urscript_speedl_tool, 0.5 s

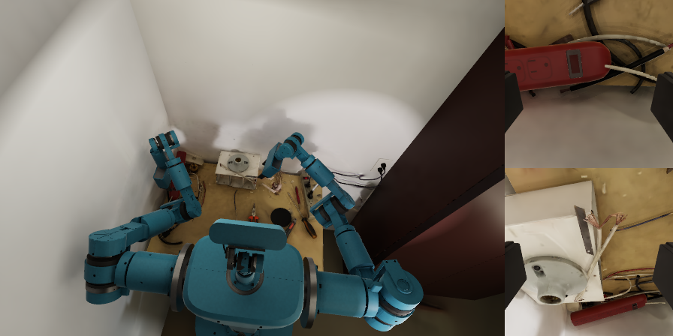R 79 1060 719, -39 91 12, -29 0 -96, 72. L -362 1099 668, 0 100 5, -14 5 -99, 72. Camera 1260, 2 82 57, 100 -3 0

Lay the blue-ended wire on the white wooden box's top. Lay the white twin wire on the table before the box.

speedl(in_tool([-0.029, 0.026, 0.019, 0.13, -0.09, 0.23]), a=5) # right
rq_move(0) # right
speedl(in_tool([0.052, 0.008, 0.007, 0.05, -0.02, 0.24]), a=5) # left
rq_move(0) # left
